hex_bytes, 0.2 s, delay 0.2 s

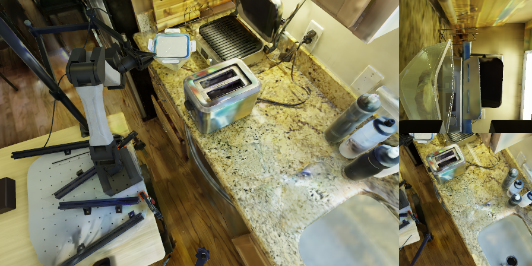R -206 725 770, 72 3 69, 1 -100 3, 10. Camera 826, 0 89 46, 100 0 0

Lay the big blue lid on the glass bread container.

86679684B7E67B57F5FFF
